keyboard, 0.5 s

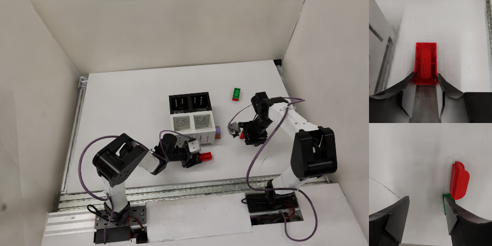R 283 893 468, -25 97 -6, -21 0 98, 53. L 46 942 407, 91 36 18, 20 -1 -98, 31. Camera 966, -2 85 53, 100 2 0

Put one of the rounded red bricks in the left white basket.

L> a10 r83 s1 k1 q1 j5 x11
